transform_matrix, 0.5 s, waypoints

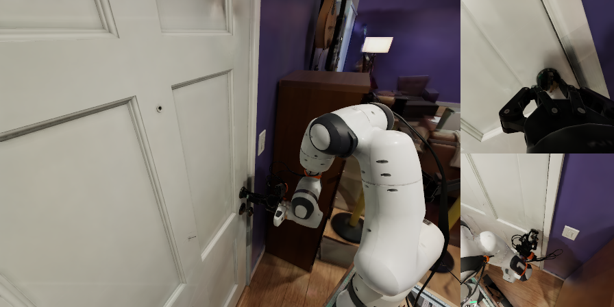R 565 -15 -71, 93 36 0, 31 -80 -52, 46. Camera 20 498 609, 68 -53 -51, -63 -78 -3
matrix: 0.188 0.307 0.933 0.565 -0.481 -0.799 0.360 -0.015 0.856 -0.517 -0.003 -0.071; gripper: 0.046

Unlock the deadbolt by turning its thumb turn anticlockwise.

gripper: 0.000
